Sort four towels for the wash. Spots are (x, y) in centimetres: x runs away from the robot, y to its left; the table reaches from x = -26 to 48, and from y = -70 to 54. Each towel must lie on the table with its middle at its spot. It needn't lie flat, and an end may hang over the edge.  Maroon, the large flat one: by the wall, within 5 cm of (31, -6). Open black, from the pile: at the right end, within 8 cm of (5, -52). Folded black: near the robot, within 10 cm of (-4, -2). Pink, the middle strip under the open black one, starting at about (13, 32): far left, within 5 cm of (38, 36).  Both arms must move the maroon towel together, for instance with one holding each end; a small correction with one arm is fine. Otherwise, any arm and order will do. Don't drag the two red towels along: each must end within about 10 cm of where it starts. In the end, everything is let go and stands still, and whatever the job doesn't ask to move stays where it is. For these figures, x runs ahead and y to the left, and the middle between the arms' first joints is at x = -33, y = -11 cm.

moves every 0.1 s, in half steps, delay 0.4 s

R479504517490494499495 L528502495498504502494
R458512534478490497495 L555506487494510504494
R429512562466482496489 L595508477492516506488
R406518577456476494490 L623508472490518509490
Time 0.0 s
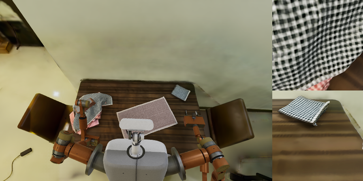C559 R623824392505537593600500494084e621812244 L394826403503596527579481558084e400821330

R396512588454474494486 L635508469489522511486
R395514590452474495489 L635508471489522511488e546490506
R395512592452474493486 L635514471489522511485e540488508
R395512590450474493489 L633518469489524511488
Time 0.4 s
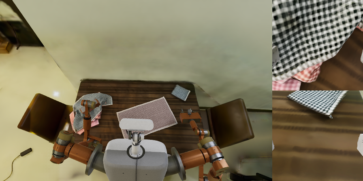C559 R609829403496559581600497507072e619819268 L411827399501597523585487551070e406820329

R402528583462480496492 L615550474492516506494
R408546577474484497494 L597580479496506504500e504506468
R432552550486492499500 L563578481e477510479
R456544530 L533560488
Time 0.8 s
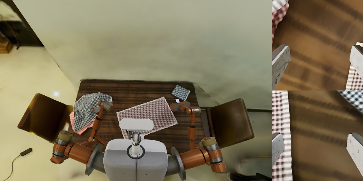C559 R587834421488585551596498527052e612821311 L439830394497599515593498537049e415819328

R479528511 L514532493
R490508501 L506510494e492502500
R496500498 L502502498e492500506
R496502496
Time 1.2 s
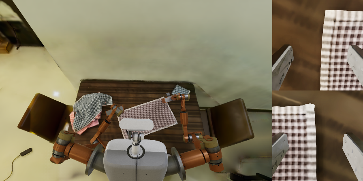C559 R575843433487590541594499533047e604816331 L454844391496599514594499535047e418819324

hold
hold
hold
hold
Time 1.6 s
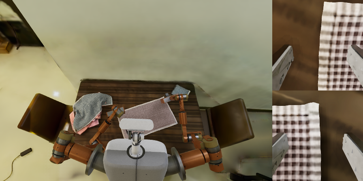C559 R574845433487591540594499533047e603816330 L454845390496599513594500534047e416820324

R500518500 L504510502500504500500
R500536502500502502500 L510520503498506500500
R502526500 L506524502e471502514
R500508498 L502524500e461502514
R500502498500500500460 L496514502502500500460
R500500500500500498460 L498504500500500500460
R500500500500500500473 L500500500500500500473
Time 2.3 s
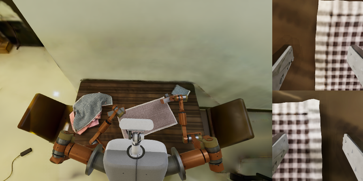C559 R574849433487591540594500533047e603816329 L456848390496599513595500532047e416820324

R500500500500500500491 L502500500500500500491
R500500500500500500493 L500500500500500500492
R500500500500500500493 L500500500500500500492
R500500500500500500493 L500500500500500500492
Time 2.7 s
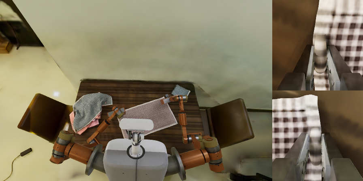C559 R574849433487591540595499532008e603817329 L455850391495599513595500533008e411820326

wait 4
R501482510502504500493 L497484518502504500492
R499466518504506500493 L494466536
R496466544510512501493 L485464589504512500492
R495472564514516503493 L477472635508518502492e464464610
R494480574514518503493 L470478660510518501492e458454616
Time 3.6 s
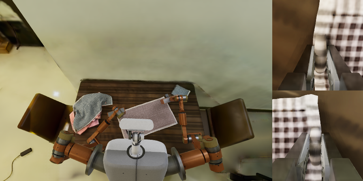C559 R574848433487591540595499532008e602816330 L455849392495599513595500532008e410819329

R492484579516520501493 L469484664510518501492
R490490579516520501493 L473488666510518501492
R488494577516520503493 L475492666510518501492
R488498577516520503493 L477494665510518501492
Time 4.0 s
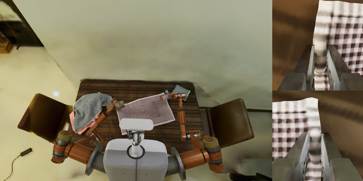C559 R573843443490587548597498524008e600814334 L452844412497598517597499522008e408814343

R486500577516520501493 L476498663510518501492
R485506565514516501493 L481504637508516500492
R487512551512512501493 L486510611506512500492
R492520536508510502493e474488509 L490516581506508502492
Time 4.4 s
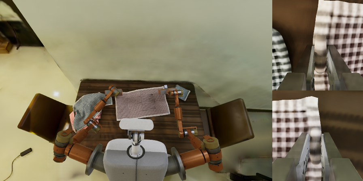C559 R571841462497580561600498506008e593810340 L447843451499597525600499506008e404800365

R493524526506508500493e476490505 L495520558504506502492
R495514514504504500525 L500510530502504500524
R498502504500500500525 L498502506500500500524
R500500500500500500512 L500500500500498500512
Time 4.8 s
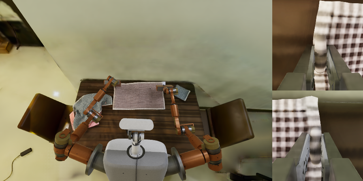C559 R569844473503574567600499496008e589807344 L443845476502595531600499497008e405789377

hold
hold
hold
hold
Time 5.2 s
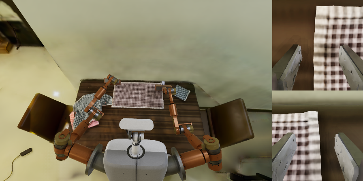C559 R568846475504573568600499494033e586806345 L443847479502595531600500495032e407785380

hold
hold
hold
R505476488 L497484490
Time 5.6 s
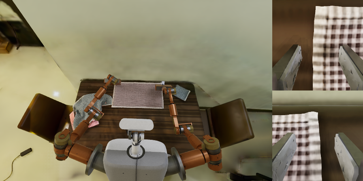C559 R568846475504573568600499494033e586807344 L443847479502595531600499495032e406786379

R513454473 L497468482
R526446457498512506500 L494442468
R535446444497524512500 L490422456
R535468450495542520500 L483422439
R534490460493558528500 L476430427498500500500
R532498462494562530500 L465458412492500500500
R534500462493562528500 L459478404490500501500
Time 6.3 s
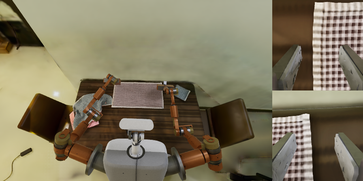C559 R572836468506573568599502488033e585808341 L443837474502595531600500495032e404788378

R534502462493562528506 L455496400488500501505
R534500462494564530506e491488513 L453502400488498501505
R534500462494564530500e503490518 L453504398488498501500
R540500464493562528500 L455504398490500501500
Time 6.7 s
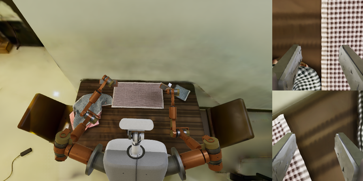C559 R581834458519580557579522443033e577807339 L436825454502596527600500495032e395794372

R538502462493562528500 L453504400490500501500e479540447
R538500462493562528500 L453502398488500501500e483536447
R534500462494562530505e541498526 L455502398488498501507
R538500462494564530505e563506527 L455504398490498501507
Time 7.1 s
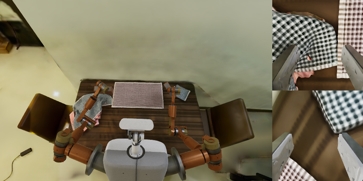C559 R589834450524587543537532413038e575804342 L427824433501598519600500495036e388802363

R542500464493562528500 L457504404490500501500
R536502466493558528500 L459502410490500501500
R527502473495544522500 L468502434492500500500
R521500481497532514500 L480502455
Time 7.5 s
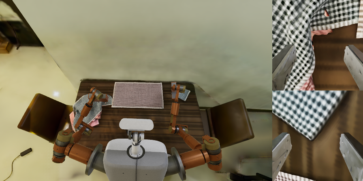C559 R596834442520594527484531406043e578803345 L417825412501599511600500496043e384809352

R510500491498516506500 L491500476
Re512502501 L496500492
hold
hold
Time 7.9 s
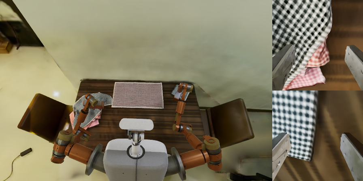C559 R602835436513597519452523416043e584803348 L411825398500600506600500496043e380813344

hold
hold
R502518504 L502522504
R506536508 L502542506498500500500
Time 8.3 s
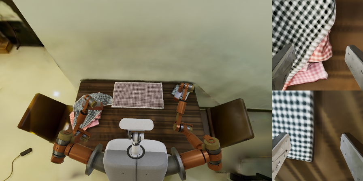C559 R602834436512598518448522418043e585803348 L410825396500600506600500496043e379814342

R507554510 L502560506
R507562512 L502572508498502500500
R504550506e526512491 L500558502
R502534500e526512493 L498538498
R504516498500500502460 L500518498500500500460
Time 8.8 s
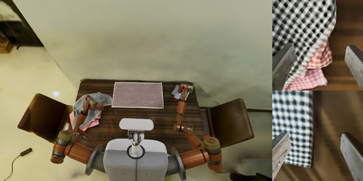C559 R603841437512598518448522417043e586804347 L410832398501600506600499496043e378815339

R500504500500500502460 L500506498500500500460
R500500500500500500477 L500500500500500500477
R500502500500500500492 L500500500500500500492
R500502500500500500492 L500500500500500500492
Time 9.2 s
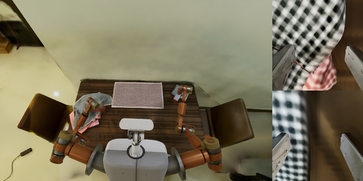C559 R604848438511598519448522418024e589806346 L410841398501600505600500496024e376816335

R500500500500500500492 L500500500500500500492
hold
hold
hold
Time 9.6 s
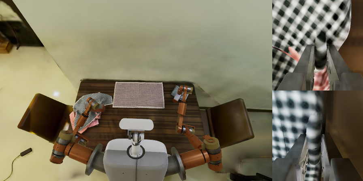C559 R604849438511598519448522418009e590806346 L410841398501600505600499495008e376816334

hold
hold
R495480484 L498492502
R488462469 L498484504
